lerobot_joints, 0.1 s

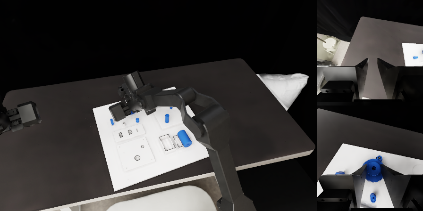R joints 23 125 85 -6 0 1, 521 -32 46, 65 26 -71, 38 -93 0, 29. L joints 10 82 74 -45 -1 -2, 370 318 201, 58 12 -81, 21 -98 1, 22. Camera -122 -4 708, 67 -16 -72, -23 -97 0
{"right_j1.pos": 23.0, "right_j2.pos": 124.6, "right_j3.pos": 84.6, "right_j4.pos": -5.6, "right_j5.pos": 0.5, "right_j6.pos": 0.5, "right_grip.pos": 34, "left_j1.pos": 10.1, "left_j2.pos": 82.3, "left_j3.pos": 73.6, "left_j4.pos": -45.3, "left_j5.pos": -0.9, "left_j6.pos": -2.1, "left_grip.pos": 25}

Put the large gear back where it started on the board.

{"right_j1.pos": 23.0, "right_j2.pos": 124.0, "right_j3.pos": 85.1, "right_j4.pos": -6.4, "right_j5.pos": 0.5, "right_j6.pos": 0.6, "right_grip.pos": 25, "left_j1.pos": 10.1, "left_j2.pos": 82.3, "left_j3.pos": 73.6, "left_j4.pos": -45.3, "left_j5.pos": -0.9, "left_j6.pos": -2.1, "left_grip.pos": 26}
